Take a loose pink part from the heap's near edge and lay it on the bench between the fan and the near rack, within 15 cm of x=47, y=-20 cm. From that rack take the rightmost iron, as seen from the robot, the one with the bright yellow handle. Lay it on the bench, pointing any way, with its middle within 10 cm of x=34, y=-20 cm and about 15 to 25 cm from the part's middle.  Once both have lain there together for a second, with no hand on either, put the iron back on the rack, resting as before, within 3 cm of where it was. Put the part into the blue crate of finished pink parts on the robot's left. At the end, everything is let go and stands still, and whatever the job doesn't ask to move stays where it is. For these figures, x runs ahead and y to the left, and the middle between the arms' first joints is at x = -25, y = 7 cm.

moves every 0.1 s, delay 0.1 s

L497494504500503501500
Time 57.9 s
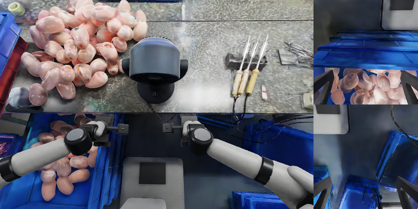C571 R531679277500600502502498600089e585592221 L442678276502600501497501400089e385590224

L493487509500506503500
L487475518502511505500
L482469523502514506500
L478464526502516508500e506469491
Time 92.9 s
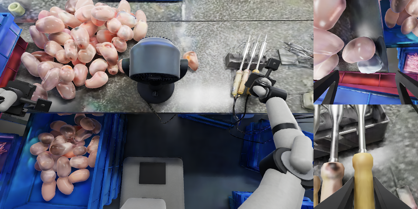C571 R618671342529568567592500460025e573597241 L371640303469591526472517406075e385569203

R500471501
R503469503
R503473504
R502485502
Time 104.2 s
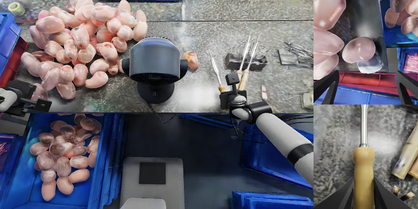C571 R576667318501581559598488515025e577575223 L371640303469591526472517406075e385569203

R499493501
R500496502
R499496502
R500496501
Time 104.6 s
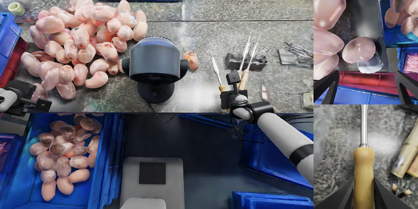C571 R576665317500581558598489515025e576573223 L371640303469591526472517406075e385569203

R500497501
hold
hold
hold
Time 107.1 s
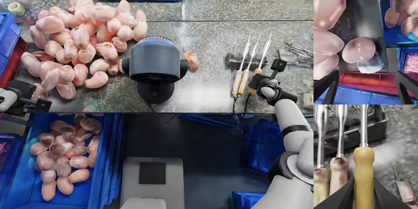C571 R617668339520569570592511463025e573591239 L371640303469591526472517406075e385569203

R499508501
R500505501
R501506500
R502507500
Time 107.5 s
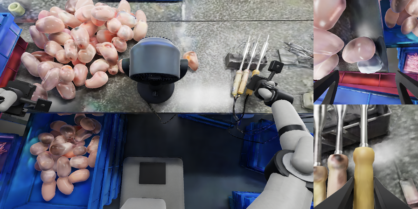C571 R616670339519569570592511463025e572593240 L371640303469591526472517406075e385569203

R502507500
R502507500
R502505499
R501503499
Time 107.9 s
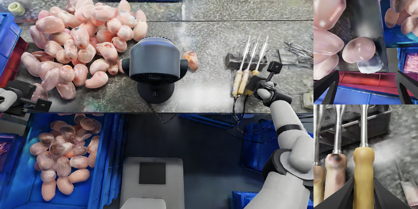C571 R617671340519569570592511463025e572594241 L371640303469591526472517406075e385569203

R501503500
R501503500
R501503499
R501502499
R500503499
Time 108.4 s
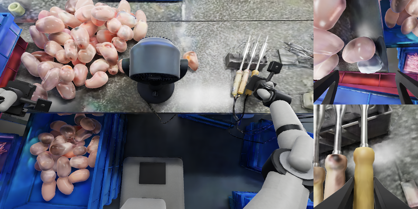C571 R617672340520568570592511463025e572594241 L371640303469591526472517406075e385569203

R501502499
R500502499
R500502499
R500502499
R500502499
R500502499
R500502499
R500502499
R500502499
R500502499500501500514
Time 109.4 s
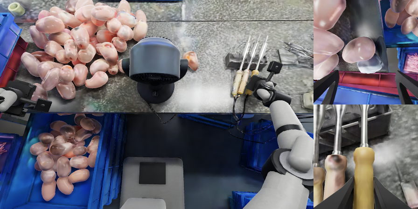C571 R617672340520568571593511464025e572595241 L371640303469591526472517406075e385569203

R500502499500501500509
R500501499500501500507
R500497501
R500496502
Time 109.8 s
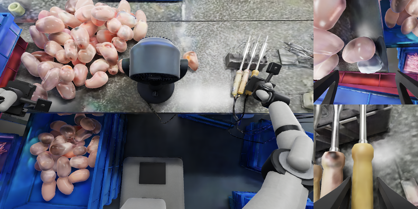C571 R617673339520568570592511463034e572595241 L371640303469591526472517406075e385569203

R500497501
R499490496
R498481492
R499466485501499500500
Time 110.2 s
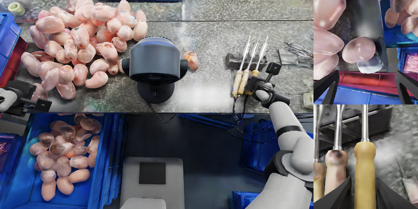C571 R615672338520569570592511463034e573593239 L371640303469591526472517406075e385569203

R498455479
R487464489501494497513
R475478502501489496513
R468493507500487496508
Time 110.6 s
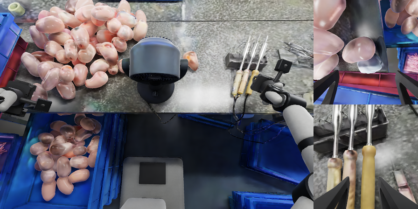C571 R612657333518567572594510468042e577582229 L371640303469591526472517406075e385569203

R465498507500486497514
R466496509500486496514
R467493511501487496508
R465495512501486497514
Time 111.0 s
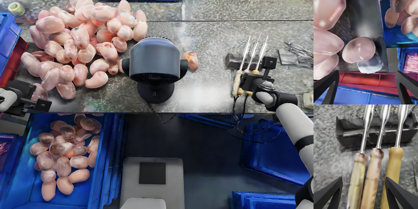C571 R600656336508567574599505485058e576580229 L371640303469591526472517406075e385569203

R463499511500485496513
R467499510500487496507
R464499512501486497506
R464499513501485496505
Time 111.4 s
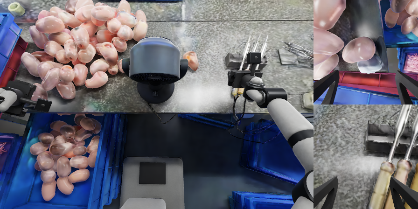C571 R587655340498566575600500502072e574579231 L371640303469591526472517406075e385569203

R468501511500487496500
R467501513500487497500
R467502515501485496500
R470502514501487496500
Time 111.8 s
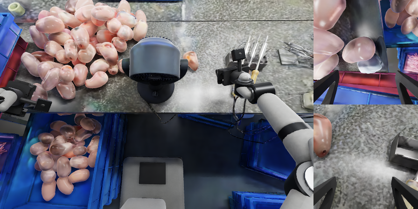C571 R574656345488566574598495521075e572580235 L371640303469591526472517406075e385569203

R468503514500487496507
R467504514500486496507
R469505513500487497500e493509512
R473502512501489498500e494509511
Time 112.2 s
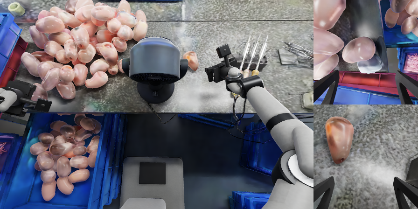C571 R563656351478566572592489538081e568582240 L371640303469591526472517406075e385569203

R480506508499491498500
R485509504498493497500
R486506504499494498500
R487504504499495498500
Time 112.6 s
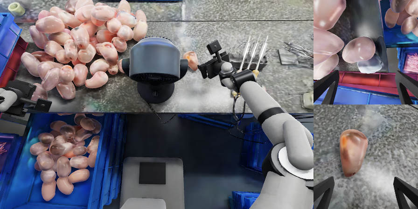C571 R555656355472566570587487548081e565584244 L371640303469591526472517406075e385569203

R492505502499496499500
R493504502499497499500
R495504502499497499500
R493502503500497499500
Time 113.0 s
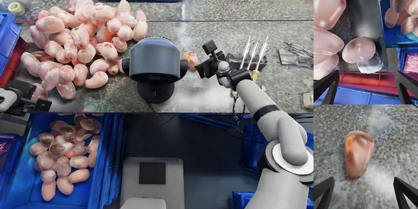C571 R552658356470567568584486552081e564584245 L371640303469591526472517406075e385569203

R492502502500497499500
R492503502500497499500
R494502502
R496502501
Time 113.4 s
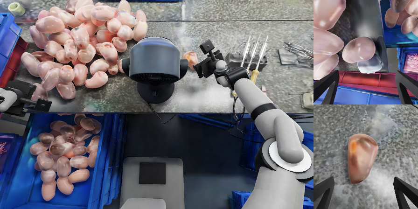C571 R550658357469567567583484554081e563585246 L371640303469591526472517406075e385569203

R498501501
hold
hold
R498502500
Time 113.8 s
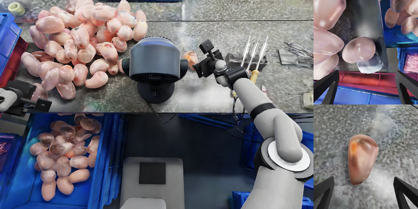C571 R550658358469567567583484554081e562585247 L371640303469591526472517406075e385569203

hold
hold
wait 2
R497506505
R494512510
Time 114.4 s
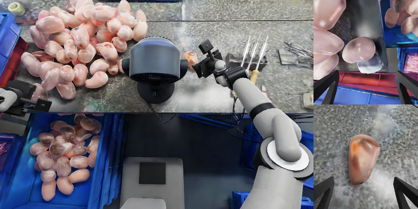C571 R550658358469567567582484555081e561586248 L371640303469591526472517406075e385569203

R487521515500501500500
R484525518
R483524518
R485522517
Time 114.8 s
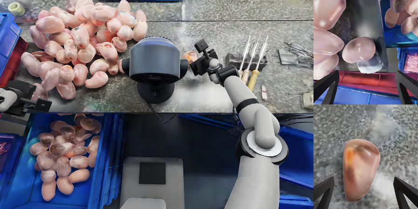C571 R547665365470567568583484553081e555592253 L371640303469591526472517406075e385569203

R488517513
R489514509
R493508506
R496504503
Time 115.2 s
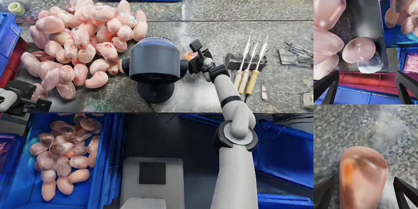C571 R543671370470567567583484553081e546599259 L371640303469591526472517406075e385569203

R498501501500500500460
R499500501500501500460
R500500500500501500468
R499500500500500500477
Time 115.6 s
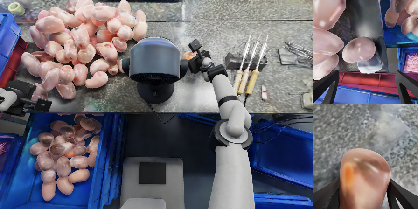C571 R543672371470567567583484553058e544600259 L371640303469591526472517406075e385569203

R500500500500500500479
R500500500500500500479
R500500500500500500479
R502495497
R504489493
R508482489
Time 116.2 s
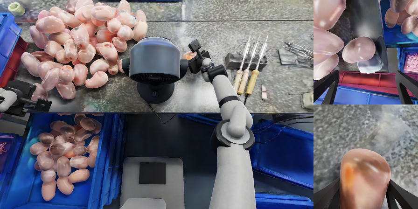C571 R542672370469567567583485554056e546599258 L371640303469591526472517406075e385569203

R513473489
R516471493
R514475496
R507484499
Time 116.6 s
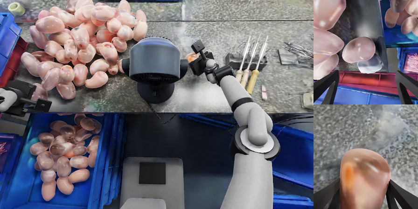C571 R545666364469568566583485554056e554593254 L371640303469591526472517406075e385569203

R503491501
R502494501
R502494501
R502494502
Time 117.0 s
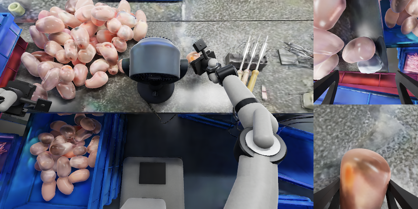C571 R545665364469568566583485554056e556591253 L371640303469591526472517406075e385569203

R502493503
R502495502
R501497501
R501499500
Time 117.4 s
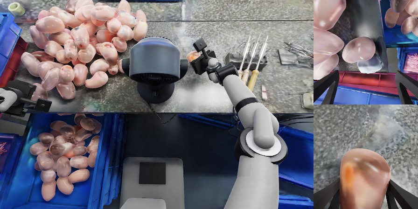C571 R546664364469568567583484554056e556591253 L371640303469591526472517406075e385569203

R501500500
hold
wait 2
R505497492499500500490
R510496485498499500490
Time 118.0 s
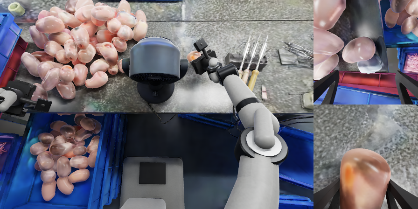C571 R546663364469568567583485554056e557590252 L371640303469591526472517406075e385569203

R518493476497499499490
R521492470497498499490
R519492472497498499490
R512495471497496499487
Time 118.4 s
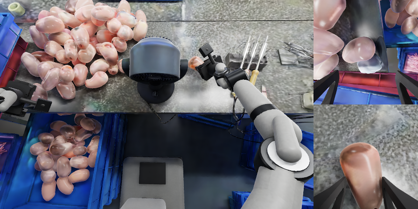C571 R552661354469571564582485556040e563584245 L371640303469591526472517406075e385569203

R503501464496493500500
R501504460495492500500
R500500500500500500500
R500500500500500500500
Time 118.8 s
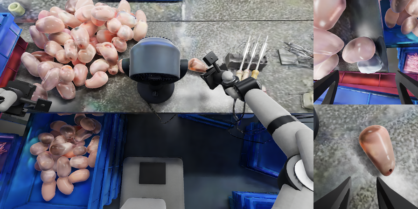C571 R554660342466573559578487561034e569579238 L371640303469591526472517406075e385569203

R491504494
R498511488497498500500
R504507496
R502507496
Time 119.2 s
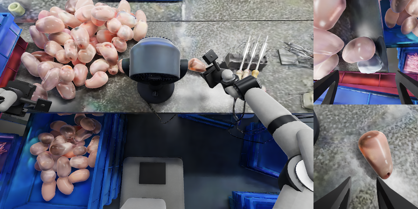C571 R552658343465572559577487562034e568578238 L371640303469591526472517406075e385569203

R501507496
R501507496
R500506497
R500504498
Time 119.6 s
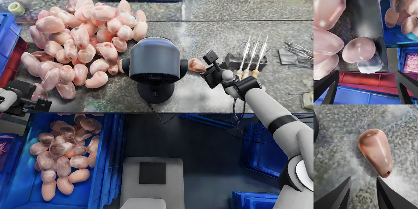C571 R553659342465573559577487562034e569578237 L371640303469591526472517406075e385569203

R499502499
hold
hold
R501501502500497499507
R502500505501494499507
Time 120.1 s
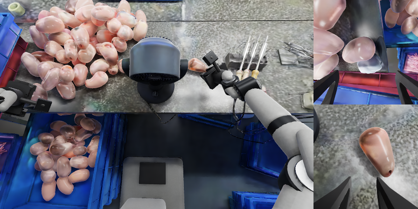C571 R553659342465573558577488562034e569578238 L371640303469591526472517406075e385569203

R503499510503491498517
R502499513504488497515
R501496517505486497524
R501496518505484497517
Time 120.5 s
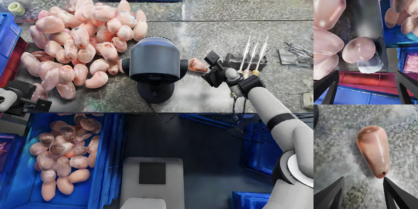C571 R556660345460573555567483572057e567582241 L371640303469591526472517406075e385569203

R499502520505484497522
R496508521504485497514
R486518519502491498500
R478524517
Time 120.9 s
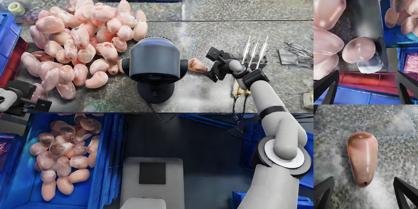C571 R558661353453573551550474583081e562589248 L371640303469591526472517406075e385569203

R475523515
R479519514
R485513512
R488511509
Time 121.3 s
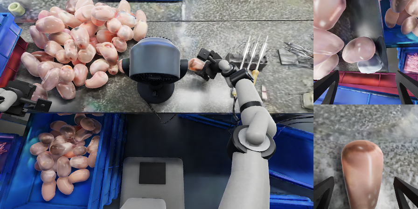C571 R551670359453573550549474584082e553597255 L371640303469591526472517406075e385569203

R490506505
R492503503e498503502
R496499502501500501460
R498498502501500501460
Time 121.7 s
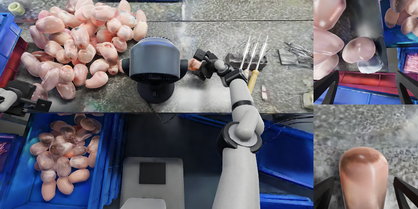C571 R548672361452572549547474584074e549600258 L371640303469591526472517406075e385569203

R502499501500501500468
R502500501500501500482
R501500501500501500485
R502500500500501500485
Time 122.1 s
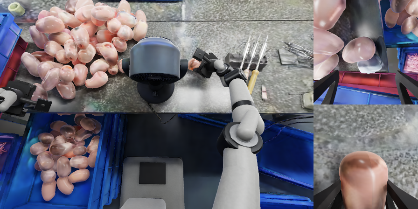C571 R547672361451572550547474584050e550600257 L371640303469591526472517406075e385569203

R501500501500501500486
R505494497
R506489492
R512482486
R515473486
R513470492
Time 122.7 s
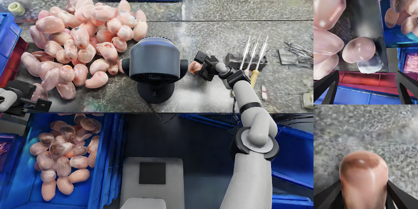C571 R549671355451574547547477585050e556596253 L371640303469591526472517406075e385569203

R509471497504501501490
R502481501
R498490502
R497493503
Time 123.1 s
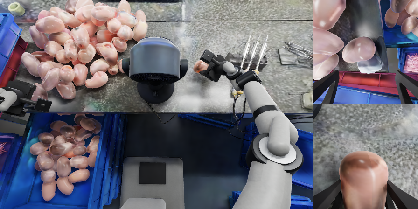C571 R553665352452573549548476584050e562591249 L371640303469591526472517406075e385569203

R497493504
R498492504
R497493503
R498494503
R498495502
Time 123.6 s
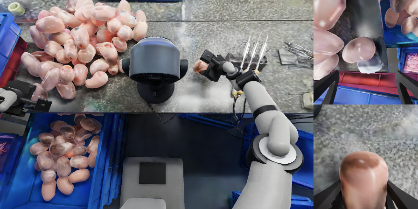C571 R553664352452573549548475584050e562590249 L371640303469591526472517406075e385569203

R499497501
R499498501
hold
hold
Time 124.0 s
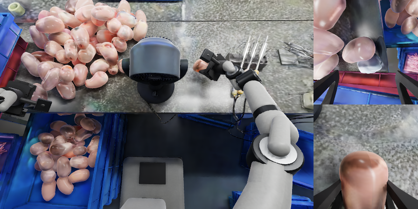C571 R553663353451572549548475584050e562589248 L371640303469591526472517406075e385569203

R500500491498500500490
R499500481
R501498471496501499490
R504497466495501499490
R505495470497501500490
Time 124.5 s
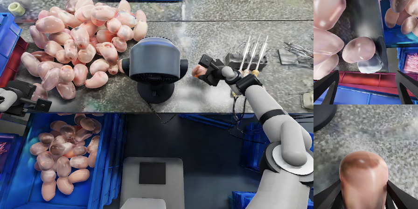C571 R551664344451574545547479586050e566585243 L371640303469591526472517406075e385569203

R504495471497501500490
R502497467496501500490
R501497465496501500490
R503497479
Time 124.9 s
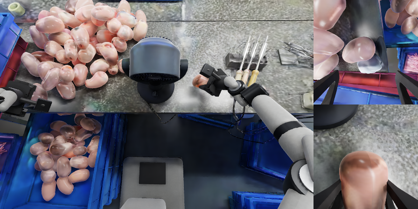C571 R550663330450576541547484587050e571578234 L371640303469591526472517406075e385569203

R502497479497501499490
R498497472496500500490
R495498464496499500490
R501500478
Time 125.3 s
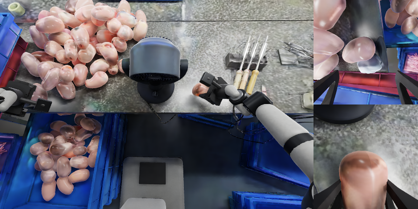C571 R549663319450578537547488587050e573573227 L371640303469591526472517406075e385569203

R496499480498500499490e507496485
R489499475497499500490e507495482
R484500467496497500490
R494501480498499499490
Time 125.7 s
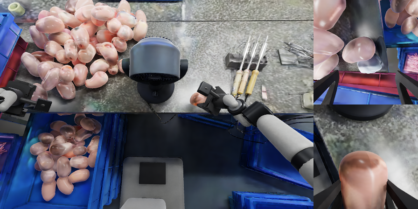C571 R545663308449580533546493588050e575571221 L371640303469591526472517406075e385569203

R490502483498498498490
R481503480498496498490
R472503474498494499490
R484503484498497499490
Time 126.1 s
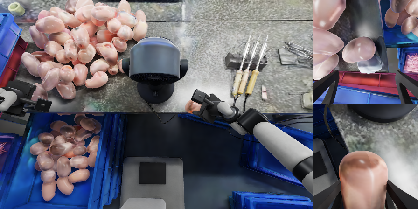C571 R538663299449581529543495590050e576568217 L371640303469591526472517406075e385569203

R485503488499497499490
R478504486499496499490
R467505480498494499490
R479505487498496499490
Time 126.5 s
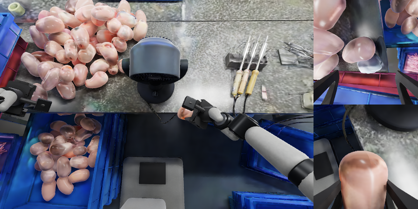C571 R529664293448582525539497592050e575567216 L371640303469591526472517406075e385569203

R479504491499496499490
R473506490499495499490
R462507486499493500490
R475505490499495500490e500506509
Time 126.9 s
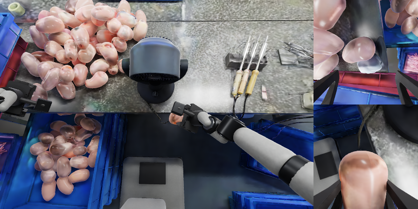C571 R519666289447582521533498594050e574567219 L371640303469591526472517406075e385569203

R477506491498496500490e500507510
R473507492499495499490
R463509488499493500490
R471504492499494501490
